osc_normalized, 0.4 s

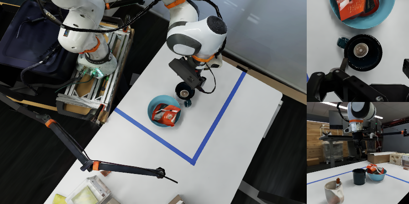R 445 -57 211, -8 -11 -99, -81 58 0, 88. Camera 376 -425 997, -7 29 -96, 97 23 0

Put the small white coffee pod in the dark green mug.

done
